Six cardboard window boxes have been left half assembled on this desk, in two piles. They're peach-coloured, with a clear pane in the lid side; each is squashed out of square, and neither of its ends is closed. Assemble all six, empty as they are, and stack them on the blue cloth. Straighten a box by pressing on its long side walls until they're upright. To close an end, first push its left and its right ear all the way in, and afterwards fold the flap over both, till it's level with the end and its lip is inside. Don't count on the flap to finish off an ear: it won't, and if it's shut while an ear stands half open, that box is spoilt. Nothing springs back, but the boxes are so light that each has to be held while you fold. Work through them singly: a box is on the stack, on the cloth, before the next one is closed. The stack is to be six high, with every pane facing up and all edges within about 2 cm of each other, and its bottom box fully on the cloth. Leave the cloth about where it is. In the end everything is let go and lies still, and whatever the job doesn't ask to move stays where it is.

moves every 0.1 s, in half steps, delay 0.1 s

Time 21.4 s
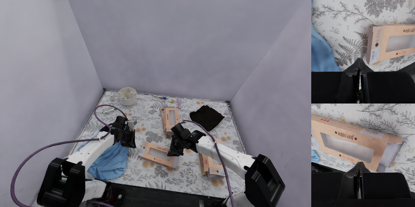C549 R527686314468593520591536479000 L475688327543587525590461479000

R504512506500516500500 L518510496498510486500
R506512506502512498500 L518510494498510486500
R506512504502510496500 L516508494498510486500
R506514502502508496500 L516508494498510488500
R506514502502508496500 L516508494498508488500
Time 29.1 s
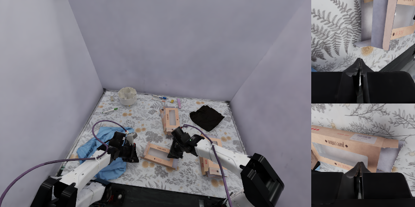C549 R528692314470593522589536472000 L482697310560578519580444477000

R526524487494500486500 L522512565498498500500
R524524487494500488500 L523508555502496502500
R524524487494500488500 L521514539500492506500
R524524487494500486500 L526518517496492508500
R526524487494500486500 L530518505496492508500
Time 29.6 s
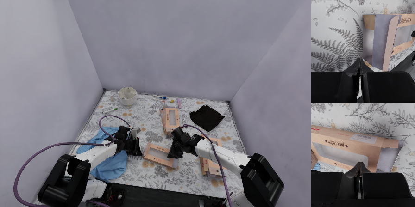C549 R528692314470593522589536472000 L487697319560577520579444476000

R526524487494500486500 L526522493496494508500
R524524487494500488500 L520524483494496508500
R524524487494500488500 L506526486494500508500
R524524487494500488500 L500526484492506508500
R524524485494500486500 L468508487488504514500
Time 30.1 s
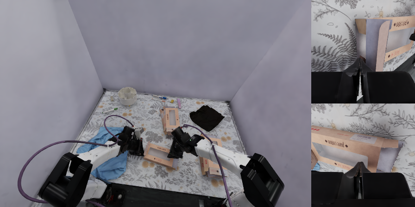C549 R528692314470593523589536472000 L490697319559578521580446475000

R524526485494500486500 L434490490486498518500
R526524485494500486500 L414464500491492536500
R524524485494500488500 L406446507499486550500
R526526485494500486500 L442430500505492556500
R524524485494500486500 L468430493506492558500
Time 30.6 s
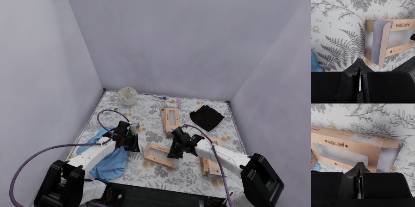C549 R528692314470593523589536472000 L480686324547584528588459476000

R524524485492500486500 L504458484501500548500
R524524485492500486500 L522484487497502538500
R524524487494500488500 L508510490493498528500
R524524487494500488500 L492526494489492522500
R524524487494500488500 L480528497490490518500
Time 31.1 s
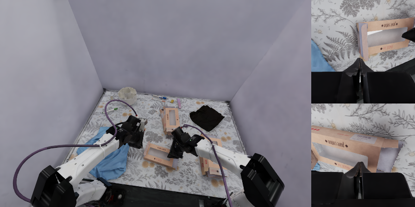C549 R528692314470593523589536472000 L486677323536589530591474467000

R524524485494500486500 L480522497492490516500
R524524485492500486500 L484520498492490514500
R524526485492500486500 L486520498492492512500
R524524487494500488500 L488518500494492510500
R524524487494500488500 L492512500496496506500
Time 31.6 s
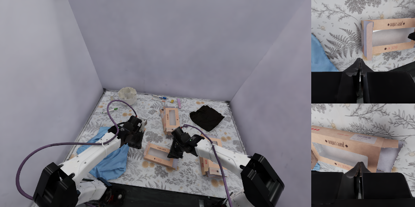C549 R528692314470593523589536472000 L484679323530591528593479471000

R524524487494500488500 L496504500
R524524485492500486500
R524524485492500486500
R524524485492500486500
R524524487494500488500
R524524487494500488500 L542492513504496496500
R524524487494500488500 L581488526510492494500
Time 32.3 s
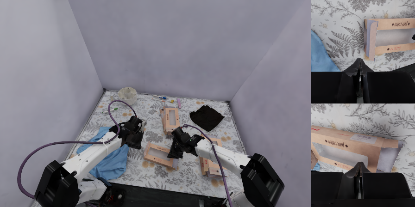C549 R528692314470593523589536472000 L484679323528592528594480472000

R524524485494500486500 L609494525510496492500
R524524485494500486500 L615504523510500492500
R524524485492500486500 L572536512506498496500
R524524487494500486500 L536560503502498500500
R524524487494500488500 L502564500500500500500
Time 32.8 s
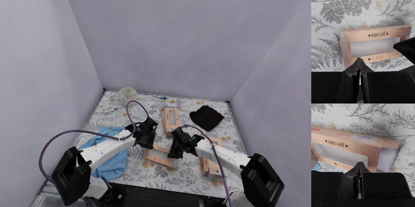C549 R528692314470593523589536472000 L501684324530591528593479469000

R524524487494500488500 L480568497496502500500
R524524487494500488500 L466544495
R524524485494500486500 L456518499498506496500
R524526485492500486500 L450502503498506494500
R526524485492500486500 L444494503500508494500
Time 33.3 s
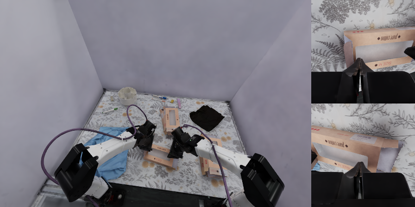C549 R528692314470593523589536472000 L495689325530592526593478471000

R524524487494500488500 L446502513506506496500
R524524487494500488500 L454510515508506494500
R524524487494500488500 L466532507504506496500
R524524485492500486500 L474548505502504498500
R524526485492500486500 L486554496502502498500
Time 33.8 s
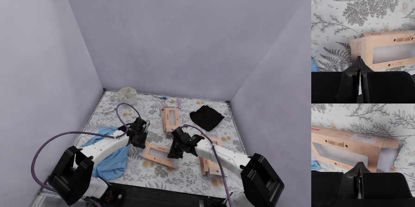C549 R528692314470593523589536472000 L488691328531591528593477472000

R524524485492500486500 L496560492500502500500
R524524487494500488500 L506554488500498502500
R524524487494500488500 L514546488500496506500
R524524487494500488500 L534520493506500502500
R524524485494500486500 L550500501508504498500
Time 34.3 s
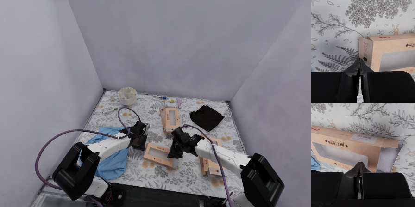C549 R528692314470593523589536472000 L489698327529592528594479472000

R524524485492500486500 L534494499506506498500
R524524485492500486500 L514492500502508498500
R526526483492500486500 L488478498498506492500
R530526481490500484500 L462464499494506490500
R522490515504510484500 L458438501494502490500
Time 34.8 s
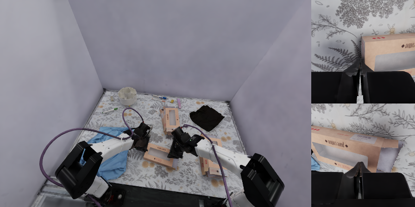C549 R528692314470593523589536472000 L490698327528592527594480471000

R517452552518522484500 L460412505498496492500
R506438508534524481530 L500402502506496496500
R487428460548520485530 L526404495508494498500
R468420419544512513540 L573444458494510494500
R466416411535510539532 L610478425482528488500
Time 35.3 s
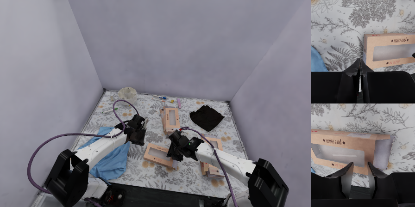C549 R528687306482591537592529475034 L490681330530590531594478473000

R477426445529514549540 L591510450456526485500
R473436469527516547536 L554532489432518484500
R468470483519510534521 L514546510442504492500
R470500495511508522509 L494552494462500499500
R476504511506508516500 L495530462480506499500
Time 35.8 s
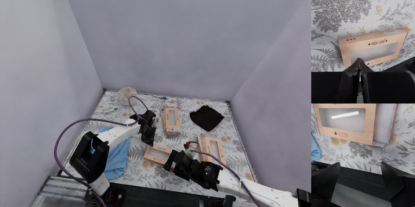C549 R529684294469583547585546475084 L501688329535594505591467475000

R476494515506508514500 L501512462490508496500
R472478517506504514500 L499510468492508496500
R472474517506504514500 L497508472492506496500
R474476515506504512500 L499508474492506496500
R476476515506504512500 L499506474494506496500
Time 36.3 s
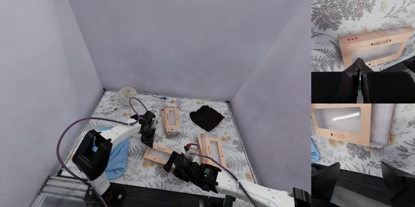C549 R529685294469582548584547474084 L501689327535593503591466474000

R478478513504502510500 L499506478494506498500
R482482510502500508500 L500500486
R486484508502500506500 L502494496
R488486506 L500494498
R492488504 L500494500
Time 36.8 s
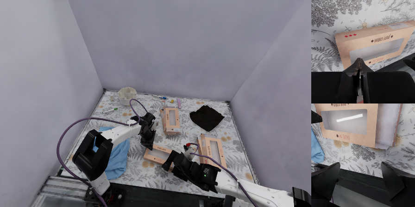C549 R526683296466580550582551474084 L501690325536593499590465473000

R496494502 L498496500
L498496500
L500496502
hold
hold
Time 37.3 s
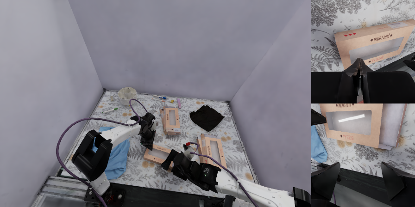C549 R526683296466579551582552475084 L501689324536593499590465473000

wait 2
R496512496 L504504504500502496500
R492526492500500502500 L508508506500506492500
R494542494498496502500 L504516504500506494500
R502556494496490500500 L500526502498504498500
R510546510496490500500 L494534502498502502500
R509528528496490502500 L486540498498500508500
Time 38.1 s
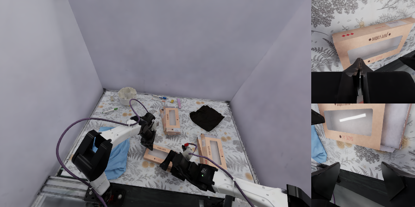C549 R525688297464579549581552475084 L501690324538592498588463470000

R507504548502494504500 L484534500498500506500
R505496554504496504500 L484526502
R497494546504496504500 L484528506502498508500
R491494540504496504500 L482532506502496512500
R479496529504496502500 L482532506502496512500
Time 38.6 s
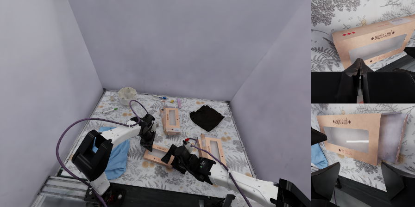C549 R526688306464579550580554473084 L500691323537593497588464470000

R468498519504498500500 L484526508502496512500
R460496517506498500500 L488524508502496508500
R455494521508498502500 L490522506500496508500
R456496517508492504500 L490522506500496506500
R458496511506484506500 L492522506500496506500
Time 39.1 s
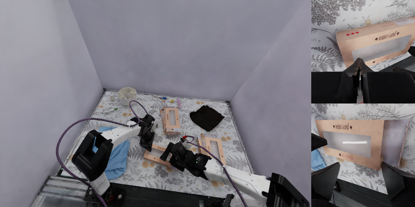C549 R525690308469582548584547473086 L499692324534594499589467470000

R500486518502484510500 L492520504500496506500
R543474525498486512500 L494518502
R552448569502490514500 L496516502
R553430601506494512500 L496516502
R531442615512492510500 L496516502
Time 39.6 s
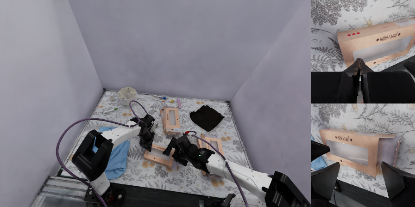C549 R532682322465579550580553472086 L499692324534594499590467470000

R515462622514492508500 L496516502
R518536568502492500500 L496516502
R519586522492494494500 L496516502
R505572478494496494500 L496516502
R495546454500500496500 L496516502
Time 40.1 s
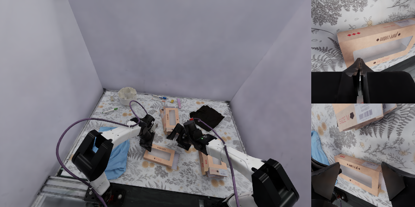C549 R536687334466579551580553471086 L499693324534594499590467470000

R484518442 L496516502
R476502439506498500500 L496516502
R479490453508500502500 L496516502
R483494464506502502500 L496516502
R474494485504504502500 L496516502
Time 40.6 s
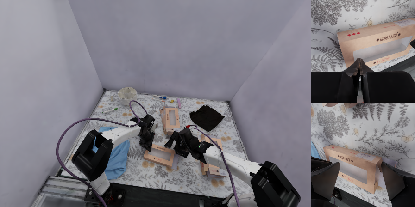C549 R531689324465579550581552474086 L499693324534594499590467471000

R466492501504504502500 L496516502
R466494507 L496516502
R464494513502502502500 L496516502
R470498503502500504500 L496516502
R476502495500498506500 L496516502
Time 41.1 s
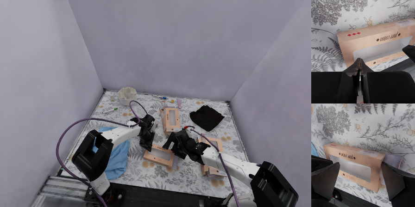C549 R529689324469581550583548473086 L499693324534594499590467471000

R515504468496500500500 L496516502
R554506441488500490500 L496516502
R566478432489500472495 L496516502
R568448434491500454495 L496516502
R572456440484500434488 L496516502
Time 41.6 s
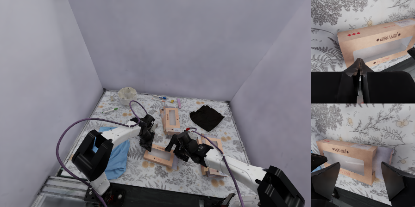C549 R534684317477585548587540471080 L499693324534594499590467471000

R582478440478498417491 L496516502
R581514446472500413488 L496516502
R575540452468502413493 L496516502
R559550462472502431495 L496516502
R547546471481502449500 L496516502
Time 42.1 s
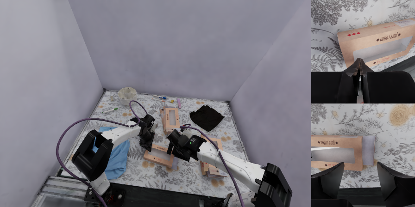C549 R538685313510593536596501471067 L499693324534594499590467471000

R543528477489502466500 L496516502
R536512481495502476500 L496516502
R526502487500502484500 L496516502
R522498489500502486500 L496516502
R520500491500502488500 L496516502
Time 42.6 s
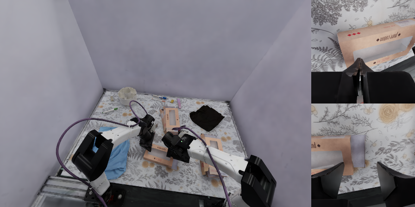C549 R541687311517593533595493470067 L499693324534594499590467471000

R520500491500500488500 L496516502
R518502492500500490500 L496516502
R514502494500500492500 L496516502
R510502496 L496516502
R506502496 L496516502
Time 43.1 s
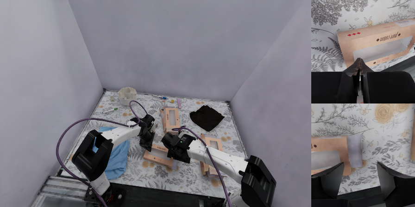C549 R543687311521592534595489470067 L499693324534594499590467471000

R504502498 L496516502
R502504498 L496516502
L496516502
L496516502
L496516502
L496516502
R502504498 L496516502
R502502498 L496516502
L496516502
L496516502
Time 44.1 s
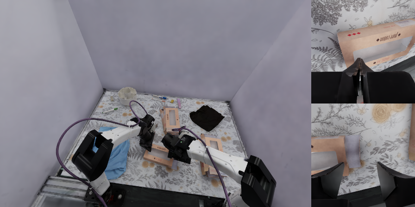C549 R543687310522592533595488470067 L499693324534594499590467471000

L496516502
R502506500498500498480 L490516500
R506510500498500494480 L484516498
R508528498498500492477 L484516498
R508546496498500492490 L484516498
R506550498498500494493 L484516498
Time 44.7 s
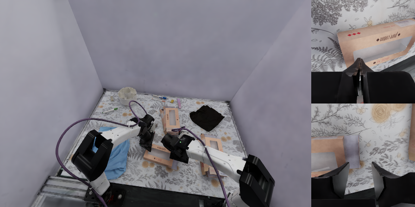C549 R545690309525592531594485470040 L499693324535594499590466472000

R498546502 L484516498
R488534508 L484516498
R486530510506500502500 L484516498
R488526508 L484516498
R492526506 L484516498
